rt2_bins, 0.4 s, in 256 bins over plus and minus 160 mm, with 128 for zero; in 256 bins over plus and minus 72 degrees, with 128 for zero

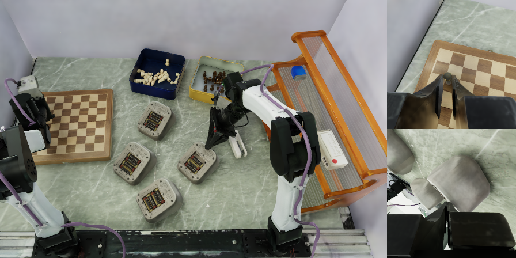R 302 -107 85, -14 55 -82, -2 -83 -55, 0. L 451 462 80, 89 31 -34, 33 -95 0, 13. Camera -171 -6 968, 51 -5 -86, -2 -100 5

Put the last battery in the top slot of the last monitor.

0 128 128 128 128 128 128 255 122 121 147 121 134 129 255
